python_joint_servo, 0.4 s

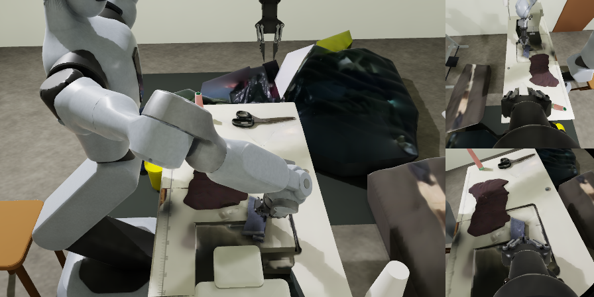R joints -130 -45 61 87 68 -8 -48, 456 -214 12, -4 45 -89, 97 -18 -14, 9. L joints 99 47 -60 -82 -66 8 72, 503 216 297, -1 -44 -90, -100 3 0, 30. Camera 305 -954 894, 3 77 -64, 100 -4 0
right.servo_j([-2.268, -0.785, 1.057, 1.515, 1.180, -0.147, -0.838])
right.gripper.move(0.009)
left.servo_j([1.728, 0.825, -1.048, -1.424, -1.153, 0.138, 1.262])
left.gripper.move(0.030)

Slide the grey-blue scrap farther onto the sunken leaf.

right.servo_j([-2.331, -0.891, 1.095, 1.335, 1.176, -0.069, -0.947])
right.gripper.move(0.000)
